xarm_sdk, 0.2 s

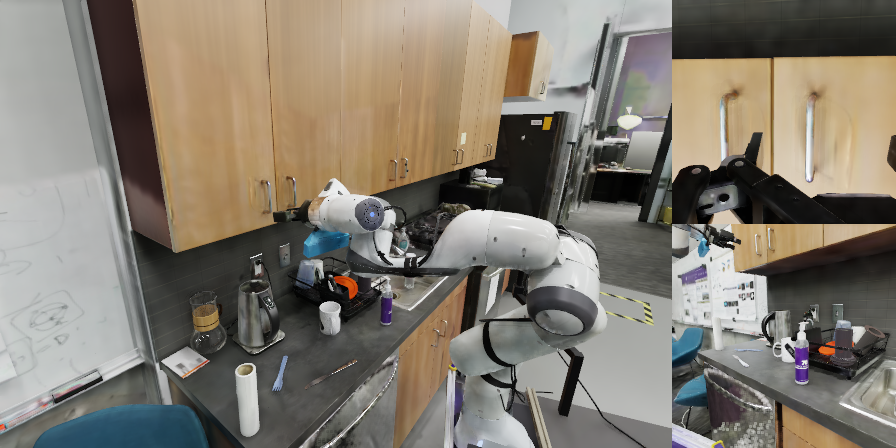R 584 12 705, 83 -52 -20, 53 85 1, 89. Camera 160 821 951, 31 -90 -30, -95 -33 0
arm.set_servo_cartesian([583.6, 12.3, 704.9, 178.5, 78.2, 146.5])
arm.set_gripper_position(849)

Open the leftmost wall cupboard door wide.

arm.set_servo_cartesian([585.1, 11.5, 713.8, 179.1, 79.6, 146.5])
